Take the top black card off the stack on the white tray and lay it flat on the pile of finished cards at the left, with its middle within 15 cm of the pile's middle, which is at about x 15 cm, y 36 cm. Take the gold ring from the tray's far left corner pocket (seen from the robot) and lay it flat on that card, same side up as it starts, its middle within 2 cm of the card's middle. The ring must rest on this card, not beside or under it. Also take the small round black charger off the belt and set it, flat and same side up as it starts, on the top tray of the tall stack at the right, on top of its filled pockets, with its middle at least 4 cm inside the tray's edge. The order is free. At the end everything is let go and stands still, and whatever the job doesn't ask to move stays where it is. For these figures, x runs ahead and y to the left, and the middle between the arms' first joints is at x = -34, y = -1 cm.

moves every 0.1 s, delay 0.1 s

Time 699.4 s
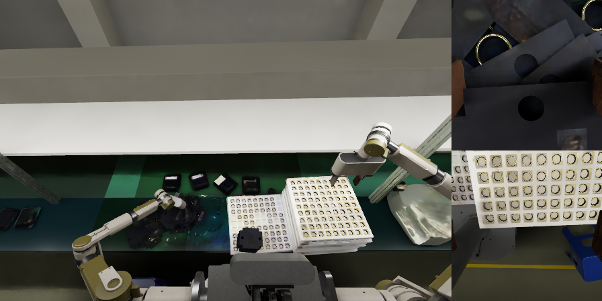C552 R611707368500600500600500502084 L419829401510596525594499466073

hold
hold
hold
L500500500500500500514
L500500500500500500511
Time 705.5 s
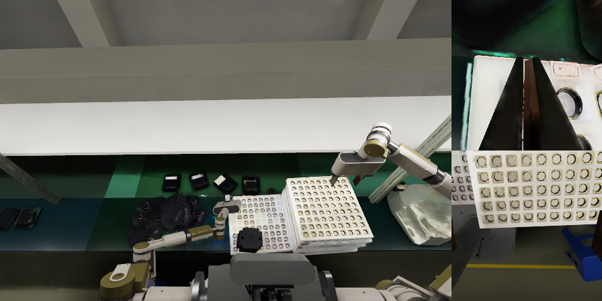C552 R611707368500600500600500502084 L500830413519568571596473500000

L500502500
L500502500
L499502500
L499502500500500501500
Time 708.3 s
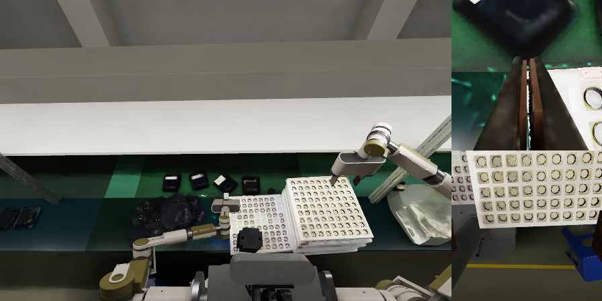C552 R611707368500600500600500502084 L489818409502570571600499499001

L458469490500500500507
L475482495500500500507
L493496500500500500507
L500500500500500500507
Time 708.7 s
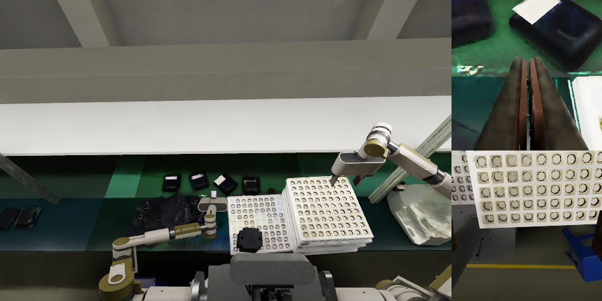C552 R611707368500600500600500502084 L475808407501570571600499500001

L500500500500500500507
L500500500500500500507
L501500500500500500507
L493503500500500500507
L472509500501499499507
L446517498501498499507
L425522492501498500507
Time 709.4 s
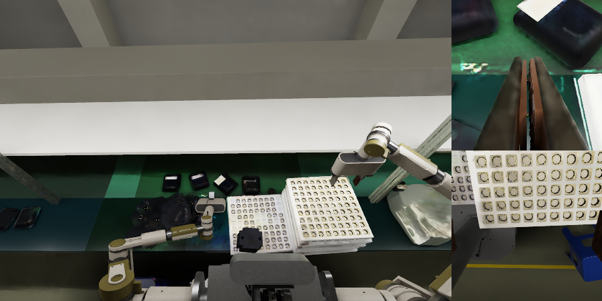C552 R611707368500600500600500502084 L469810406502569572600497499001

L411523485501498501507
L408521476500499501507
L410517471499500502507
L423511469498500503507
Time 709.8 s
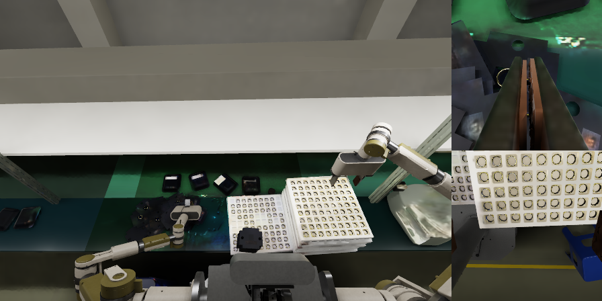C552 R611707368500600500600500502084 L435819399502569573600497500001

L439507473498500502507
L462504482499500501507
L484501493499499501507
L497500499500500501507
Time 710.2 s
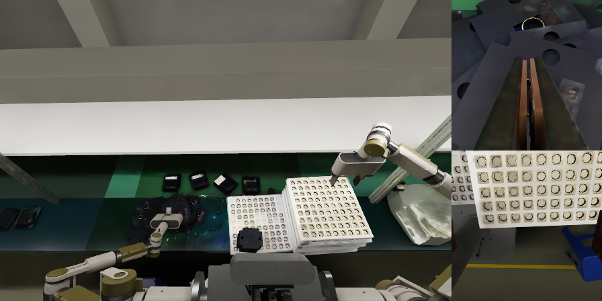C552 R611707368500600500600500502084 L413822389501570571600499500001

L500500500500500500507
L500500500500500500507
L500500500500500500507
L500505499500499500507
L501510499500499501507
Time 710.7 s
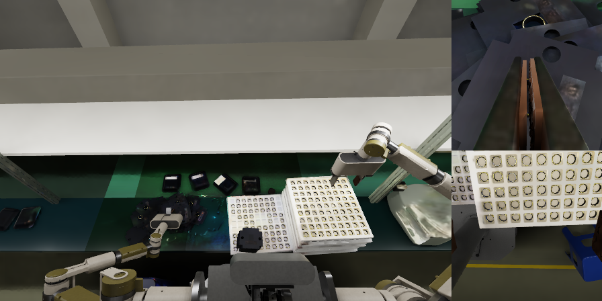C552 R611707368500600500600500502084 L413822389501570571600499500001

L501509499500500500507
L502504499500501499507
L500502499500500500496
hold
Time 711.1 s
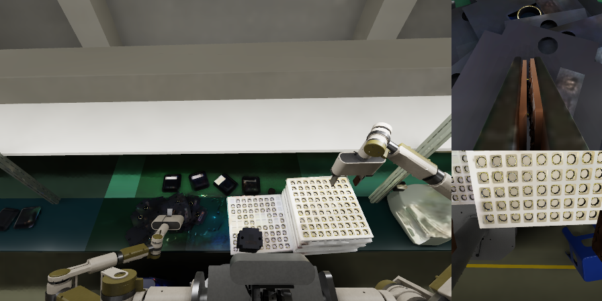C552 R611707368500600500600500502084 L414825389501570571600499500000

L499500500
hold
L500496500
L500492500
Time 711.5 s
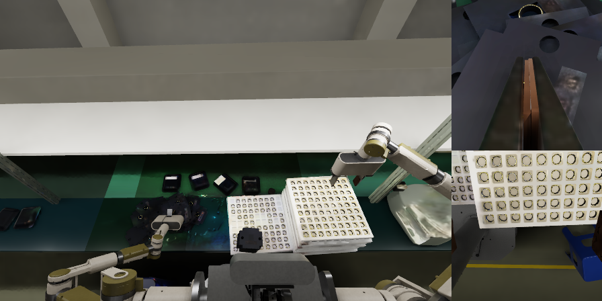C552 R611707368500600500600500502084 L414825389501570571600499500000

L500488502491500500500
L499486505483500500500
L501481508483500499540
L501479509483499499540
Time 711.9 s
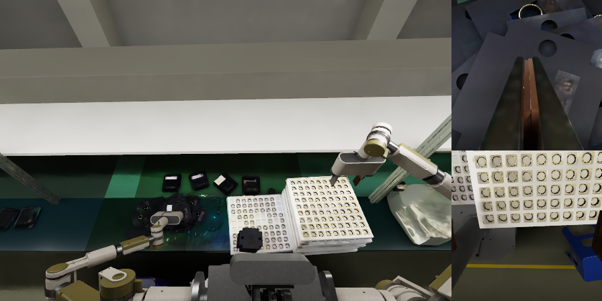C552 R611707368500600500600500502084 L414820389500581558600500499009

L502477511482499499540
L503475511483500500540
L502473512483500499531
L502473513482500499510
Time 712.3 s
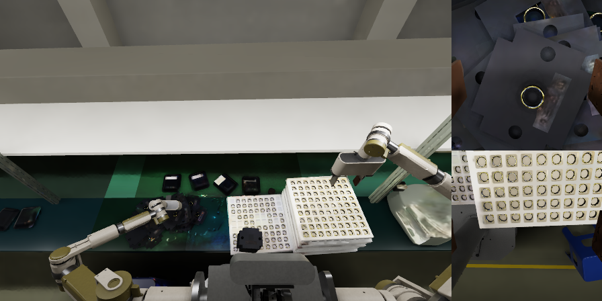C552 R611707368500600500600500502084 L413811392500594533600500500078

L503483510491500500500
L502494505
hold
hold
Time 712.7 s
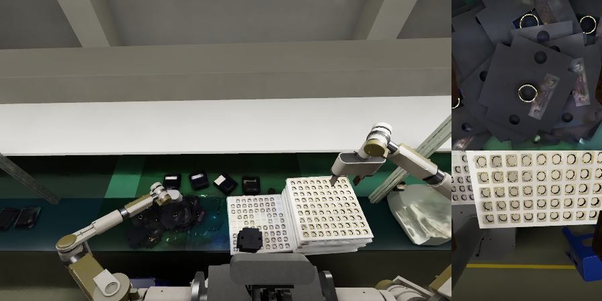C552 R611707368500600500600500502084 L414806395500598522600500499083

hold
R499502503500501499500
R498507511502503496500
R494515521504505493500
R490522531505506490500
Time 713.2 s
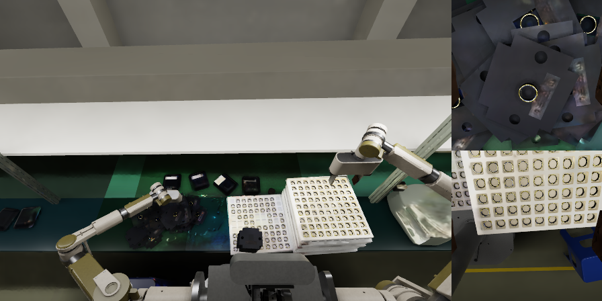C552 R610710371505600502600496498084 L414806395500598522600500499083

R484527537506507489500
R476532540509507488500
R469536541511506488500
R460538538513505490500
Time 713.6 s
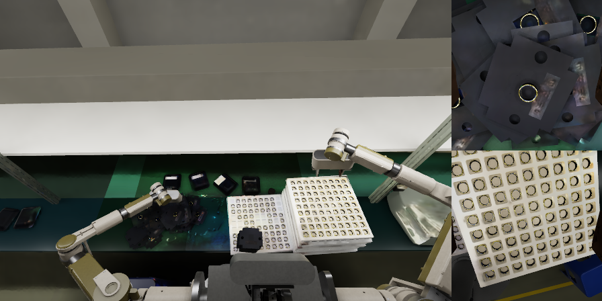C552 R603721389522597514597480485084 L414806395500598522600500499083

R452539535514504492500
R445538529514503495500
R441534522515502497500
R440532514514501499500
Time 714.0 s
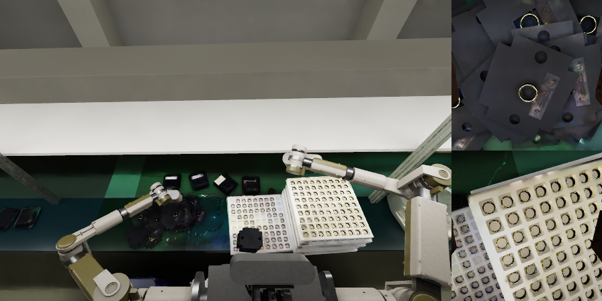C552 R583736404534588533593475472084 L414806395500598522600500499083

R443527508512500501500
R451520504510500502500
R462515500507500502500
R477509498504499501500
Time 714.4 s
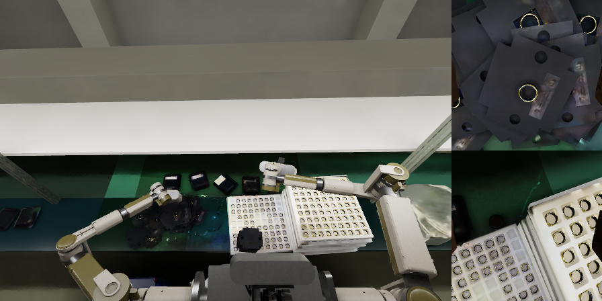C552 R561746408533581548593482467084 L414806395500598522600500499083

R491504498
hold
hold
hold
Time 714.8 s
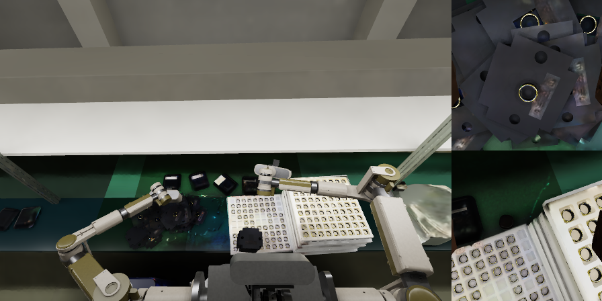C552 R556747407532580550593484467084 L414806395500598522600500499083

hold
R499503503
R497512510500501502500
R493525517500502503500
R492538524499503503500
R493549527499504504500
